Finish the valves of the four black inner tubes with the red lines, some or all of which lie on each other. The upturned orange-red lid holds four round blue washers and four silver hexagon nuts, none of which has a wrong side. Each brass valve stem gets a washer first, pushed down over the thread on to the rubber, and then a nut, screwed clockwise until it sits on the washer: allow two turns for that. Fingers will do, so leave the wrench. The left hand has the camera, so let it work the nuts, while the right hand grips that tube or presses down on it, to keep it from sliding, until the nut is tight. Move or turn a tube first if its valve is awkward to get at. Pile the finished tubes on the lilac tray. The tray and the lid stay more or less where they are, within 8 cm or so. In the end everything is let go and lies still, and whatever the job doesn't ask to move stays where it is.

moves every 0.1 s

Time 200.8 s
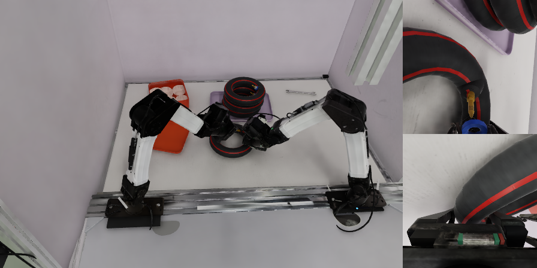C546 R545732470484570569407466512046 L530719473560559554562423516019

R500502499
hold
hold
hold
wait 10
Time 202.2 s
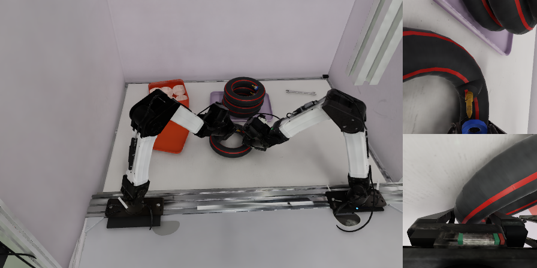C546 R545732470484570569407466512046 L530719473560559554562423516019

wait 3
L501502501501496500500
L503504501502493499500
L504507502502489499500
L505507502502489499500
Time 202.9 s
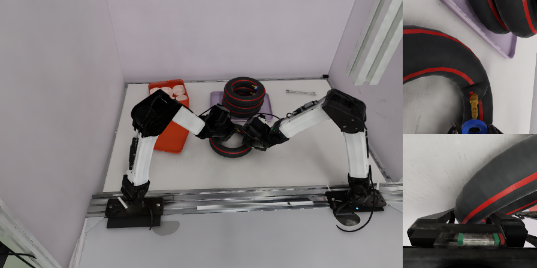C546 R545732470484570569407466512045 L530721473556560557562424519019

L505504504503491498500
L503500507503494498500
L502496509503496498500
L502495507503497498500
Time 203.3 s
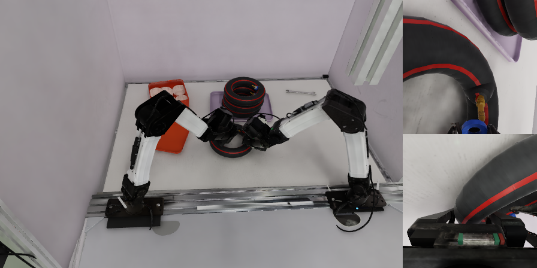C546 R545732470484570569407466512045 L531723473554560559561424522019

L501495505503498498500
L500497504503498499500
L500498503502498499500
L500498503
